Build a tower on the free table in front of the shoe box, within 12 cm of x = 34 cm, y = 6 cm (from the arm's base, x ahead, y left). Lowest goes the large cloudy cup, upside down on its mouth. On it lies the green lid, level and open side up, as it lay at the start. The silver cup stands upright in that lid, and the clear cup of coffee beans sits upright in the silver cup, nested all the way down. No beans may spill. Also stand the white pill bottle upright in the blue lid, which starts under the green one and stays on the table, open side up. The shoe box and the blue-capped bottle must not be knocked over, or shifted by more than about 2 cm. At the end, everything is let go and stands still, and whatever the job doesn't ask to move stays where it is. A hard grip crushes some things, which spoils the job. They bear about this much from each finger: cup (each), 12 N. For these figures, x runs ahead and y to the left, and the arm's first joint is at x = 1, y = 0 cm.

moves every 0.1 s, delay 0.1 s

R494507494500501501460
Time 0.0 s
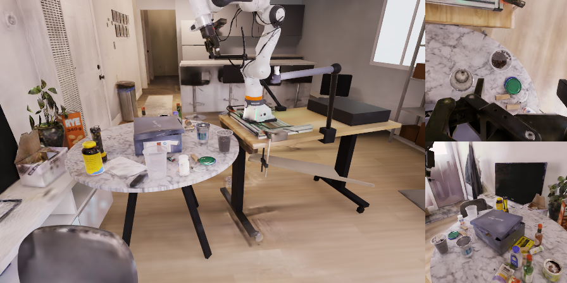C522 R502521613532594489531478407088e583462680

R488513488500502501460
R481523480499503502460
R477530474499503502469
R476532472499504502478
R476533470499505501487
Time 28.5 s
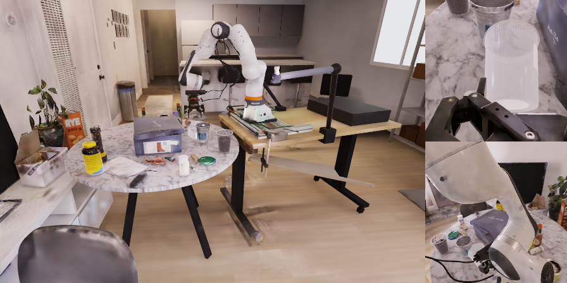C522 R466624672511555417401501488084e515484700

hold
hold
R500498499
R501498499
R501498500
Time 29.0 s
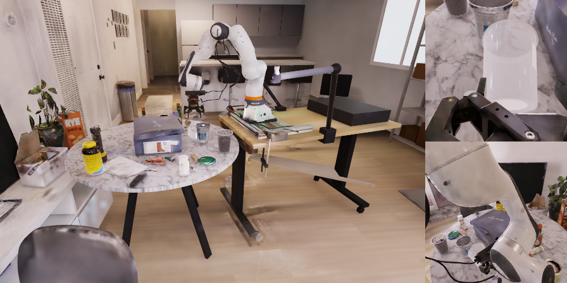C522 R466624672510554416401500488084e514485701

R501498500
R501498501
R501498501
R501498501
R503499493501503500500
R505500486501506500500
R505510485501506500500
R506520488502504500500
R506521493502502501500
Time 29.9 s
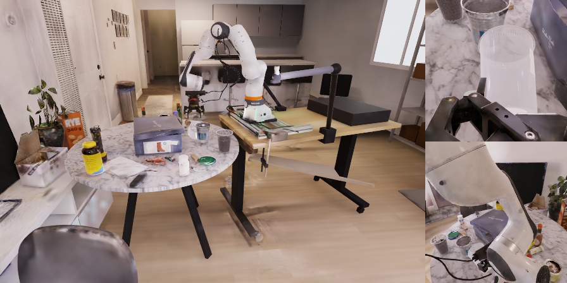C522 R466624669507553415400501492084e514484700

R504524497
R502525499
R501525499
R500524499
R498522500
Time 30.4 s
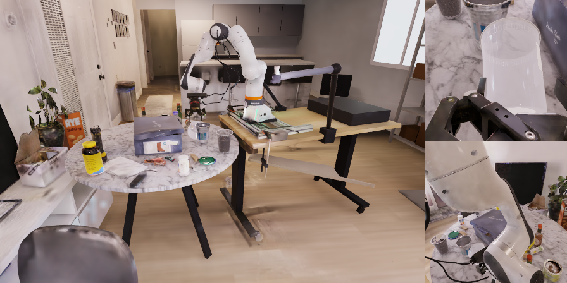C522 R467629667506553415400500494084e513486701

R497520500
R496520500
R496521500
R497521500
R497518500
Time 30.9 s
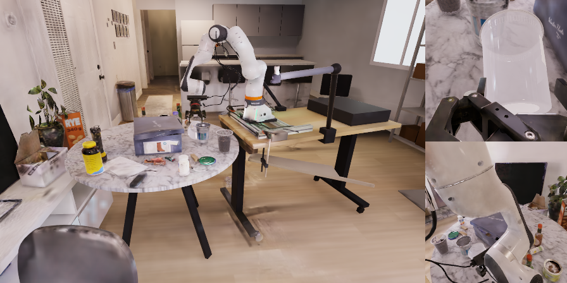C522 R468632668505553415400500494084e511488702

R497516499
R497513500
R497512500
R497511500
R498511500
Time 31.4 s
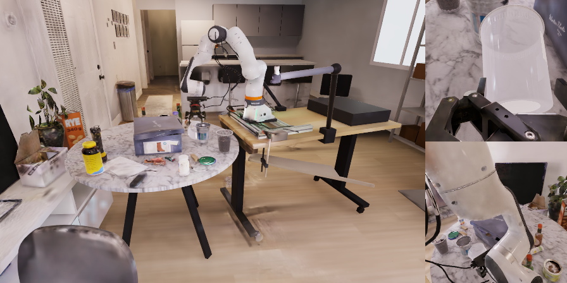C522 R467634668505553415400500494084e510490703

R498510499
R499508498
R499505499
R500503500
R500503501
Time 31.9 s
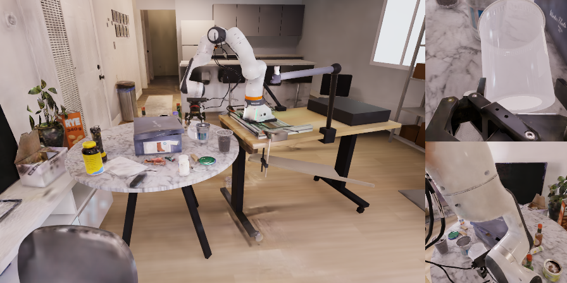C522 R467636667505554416400500493084e509491702

R501502501
R501502501
R501502501
R501502501
R501502501
R501502501
R501502501
R501502501
R501504501505500500500
R501505501509500500500
R501505501509500500500
R501504501508500500500
R502496501506501499500
R502488502504501499500
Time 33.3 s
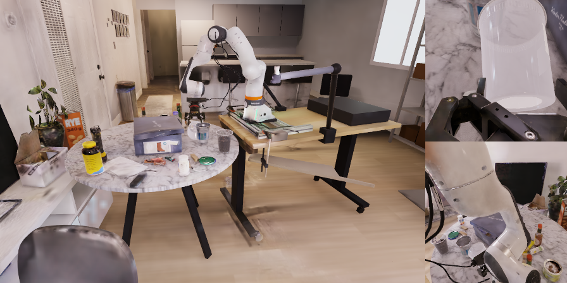C522 R466636667506558418400499492084e509489700

R503480502503501499500
R503472502503502498500
R504472501502502498500
R505474500
R506478499
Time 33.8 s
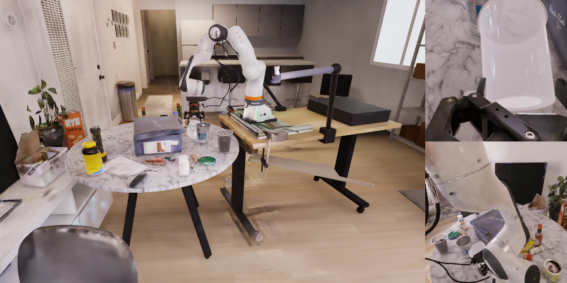C522 R465634668505560420400498492084e510487699

R507481498
R507483498
R506484498
R505484499
R503487499
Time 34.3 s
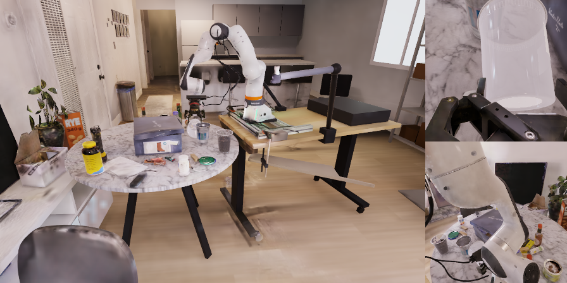C522 R466632668505561421400499494084e512485698

R503491499
R502495499
R502499499
R501502500
R501503500
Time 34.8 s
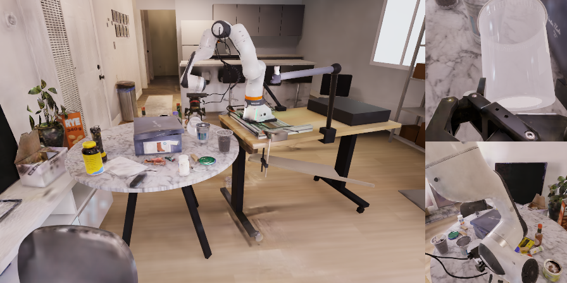C522 R467629667504561421400500494084e515482696

R500503501
R499503501
R499503501
R499503501
R498503501
R498502501
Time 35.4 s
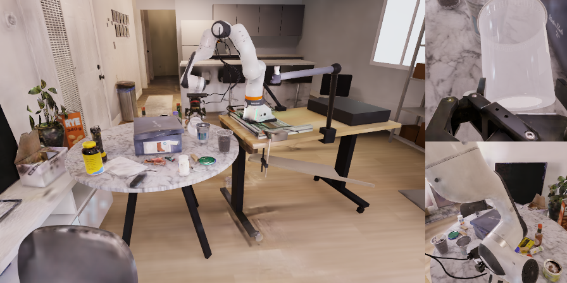C522 R467629667505561421400500494084e514483696

R497501501
R497500501
R498500501
hold
hold
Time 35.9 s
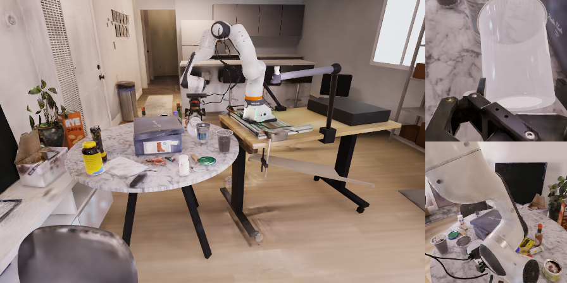C522 R467629667505561421400500494084e514483697

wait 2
R500496502503499501500
R499492503507498501500
R497485507515497502500
R496478510522496503500
R496471510527495504500
R500467508530495504500
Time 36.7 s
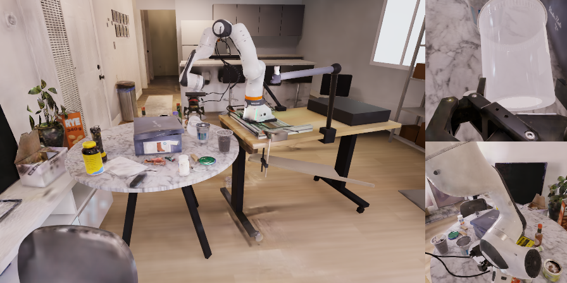C522 R465628670507569428401500490084e517480693

R502467506531495505500
R505469506531496506500
R506472504530496507500
R507475503530496507500
R507479500529496508500
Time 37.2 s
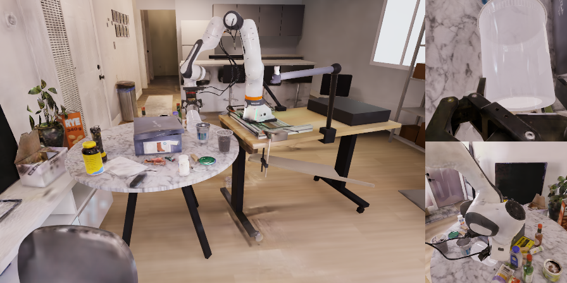C522 R462618673509590457402501482084e530469681

R506480498529496509500
R506483494528495510500
R507485490527495510500
R509487485526495511500
R510490481525495512500
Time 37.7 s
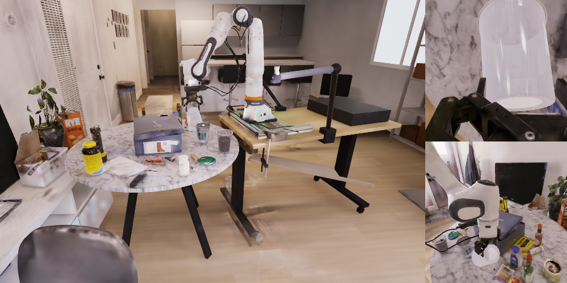C522 R463614673505600494403504475084e540464674

R511492478524495513500
R512493475523494513500
R513496471522494513500
R515498469522494512500
R518502467523494511500
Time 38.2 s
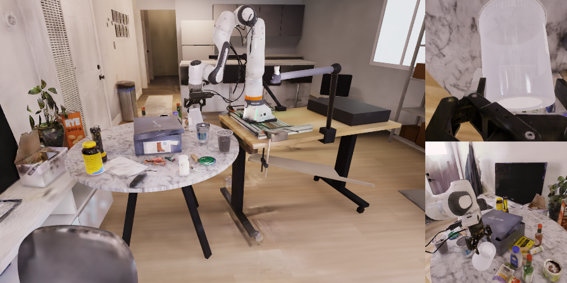C522 R466613668493596528405502468084e544463671

R520506465523494511500
R514506470516495508500
R512509470513495507500
R510510473511496506500
R510511474511496505500
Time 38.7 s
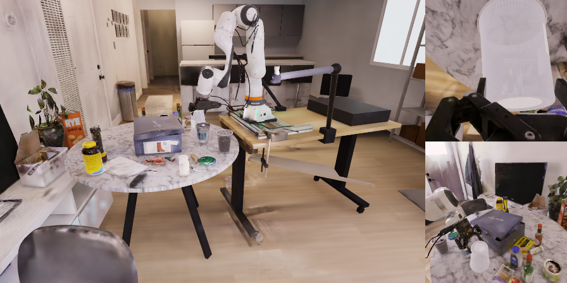C522 R472615661480583551407500464084e542464665

R509510477507496503500
R508512479505496502500
R507512482504497501500
R507512484504497501500
R507510484502497500500
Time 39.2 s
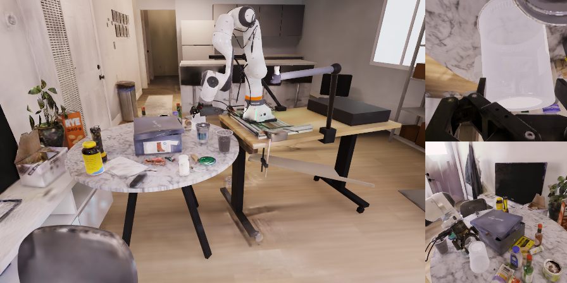C522 R474617657475576560408499462084e536467662

R507511485
R506511486
R506512488
R506513488
R506511489
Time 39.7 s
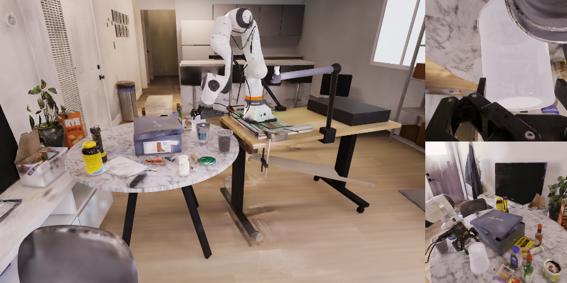C522 R474620656473574561408499461084e532469661

R506508489
R506506489
R505504489
R506503490
R506503490
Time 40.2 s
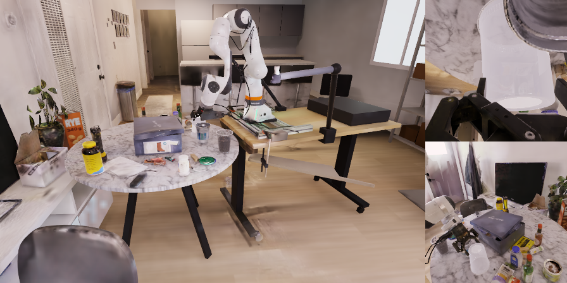C522 R474622656474574561408499461084e530470660

R506503491
R505502493
R504502495
R503501497
R502501499
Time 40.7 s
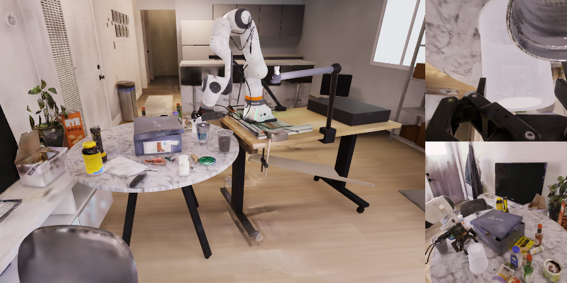C522 R475622653473575561409500459084e530470660

R502501499
R502501500
R502500501
R502500501
R502500502
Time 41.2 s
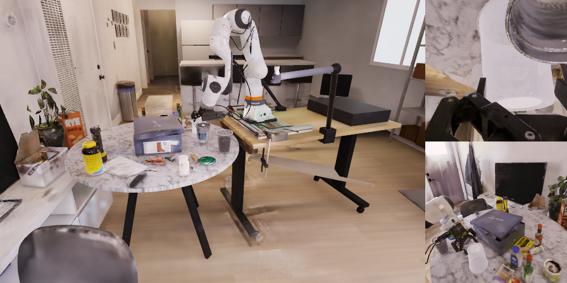C522 R475622653473575560409500459084e530470659

R502500502
R501500502
hold
hold
hold
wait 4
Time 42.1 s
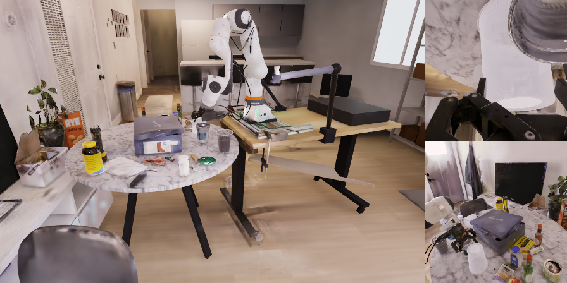C522 R476623653473575560409500460084e530470660

R500499500500500500505
R500499500500500500505
hold
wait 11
R502489495
R504479490
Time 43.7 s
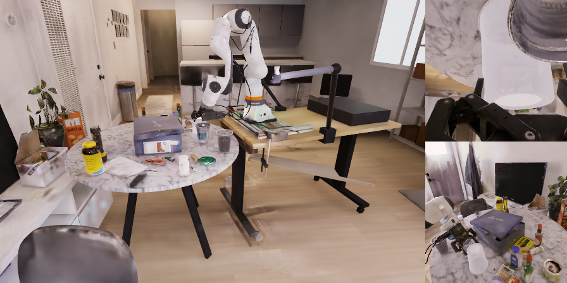C522 R476622653474575560408500460089e531469660

R507465474500496498500
R509454461499492497500
R509459454498488496500
R508467453498485495500
R508477454498484494500
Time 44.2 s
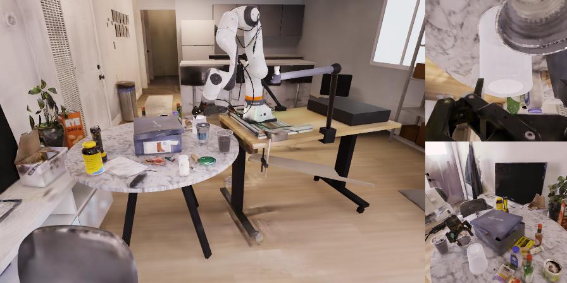C522 R478612641474579556411502455089e541465659

R507488466499488495500
R505492464498488494500
R504493460497487493500
R503493452497486492500
R502493460498488494500
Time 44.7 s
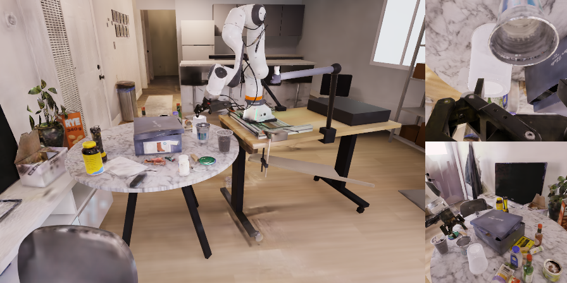C522 R481607627471583548420506440089e548463659

R502494457497488493460
R503496454497487492460
R504496449496486491460
R503498458498489493460
R504501457498488493460
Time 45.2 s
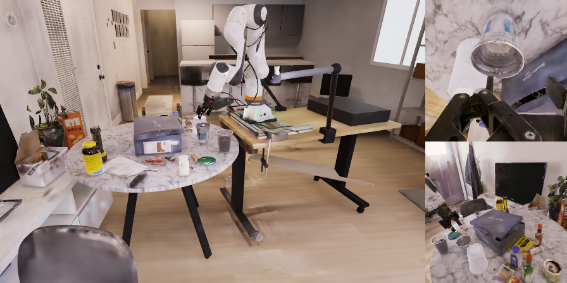C522 R482604612470587539431509428063e549464657

R505505454497487492466
R506507448497486490475
R504508456498489491484
R504509454498489491493
R505511452497488491500
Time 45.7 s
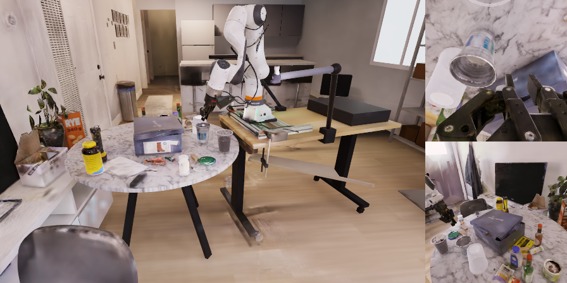C522 R484603598471591531444510418024e547465656

R506512447497487490500
R505512456498490491500
R505515455498489491500
R505518453497487490500
R507521448496486489500
